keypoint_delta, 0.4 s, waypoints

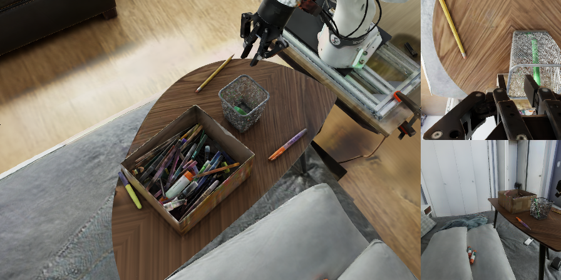R 106 921 703, -36 88 -32, 67 1 -74, 29. Camera 1075, 1 89 46, 100 -1 0

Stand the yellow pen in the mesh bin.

R451527532544524539556524538
